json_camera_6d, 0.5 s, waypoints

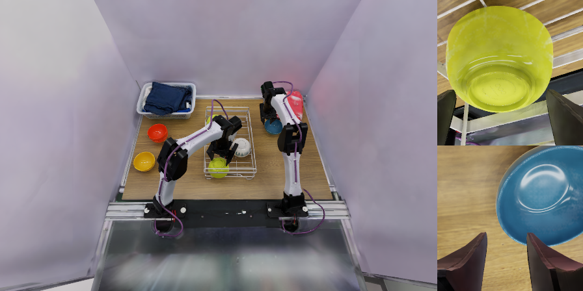R 289 -143 1079, 14 26 95, 99 -6 -13, 34. L 8 75 917, 4 54 84, 91 32 -25, 78. Camera 952, 1 -49 -87
{"right": {"position": [0.289, -0.143, 1.079], "rotation": [-0.024, -0.963, 0.270, 0.990, -0.061, -0.129], "gripper": 0.034}, "left": {"position": [0.008, 0.075, 0.917], "rotation": [0.409, -0.776, 0.481, 0.912, 0.324, -0.252], "gripper": 0.078}}

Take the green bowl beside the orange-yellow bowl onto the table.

{"right": {"position": [0.286, -0.150, 1.068], "rotation": [-0.018, -0.968, 0.251, 0.991, -0.052, -0.126], "gripper": 0.034}, "left": {"position": [0.004, 0.079, 0.923], "rotation": [0.408, -0.774, 0.484, 0.912, 0.327, -0.247], "gripper": 0.077}}
